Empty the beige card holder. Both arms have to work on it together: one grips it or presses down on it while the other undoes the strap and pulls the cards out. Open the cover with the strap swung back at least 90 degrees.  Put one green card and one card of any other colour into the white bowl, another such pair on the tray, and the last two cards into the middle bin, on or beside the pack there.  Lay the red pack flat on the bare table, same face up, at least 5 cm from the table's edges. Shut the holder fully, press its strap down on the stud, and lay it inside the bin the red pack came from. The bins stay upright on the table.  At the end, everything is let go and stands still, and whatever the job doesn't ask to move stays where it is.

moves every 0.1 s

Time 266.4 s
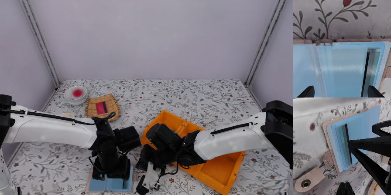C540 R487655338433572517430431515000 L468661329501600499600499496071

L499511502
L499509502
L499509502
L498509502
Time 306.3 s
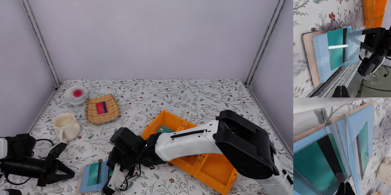C540 R460660340433573517429431515000 L434650328588548503548412504000

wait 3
R499503499500499500507 L502501500505505502514
R497507499 L504501501511510503508
R499511500500500499500 L505501502516514505508
R502515500500500498500 L505500504520516506500
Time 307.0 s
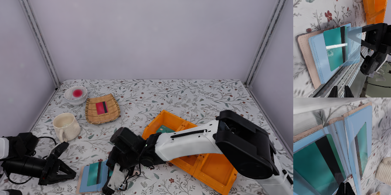C540 R459660340433572517430431515000 L436650327587550500550413495010

R507519501499500496500 L505500506522516506510
R511524501499500494500 L505500507524516506507
R511524500499500494500 L505501507524517506511
R510523500499500494500 L505500508524517506507
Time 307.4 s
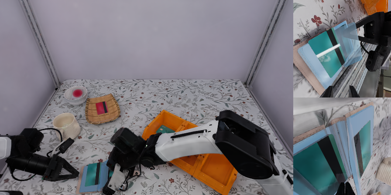C540 R460660340433572517429431515000 L438650328584554496551419471022

R509521500499500495500 L505500508524517507511
R508520500499500495500 L505501508524517507507
R508520500499500495500 L505501508525517507510
R508519501499500495500 L505502509525517506506
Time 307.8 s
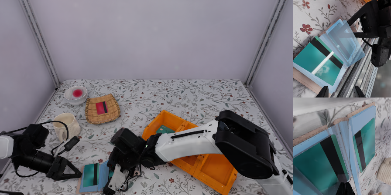C540 R460661340433573517429431515000 L440651328580560494548430448035

R507519501499500495500 L505502509525517506511
R507518501499500496500 L506502510525517506507
R506516501499500496500 L506502510525517506513
R506513501500500496500 L507502511525517506509
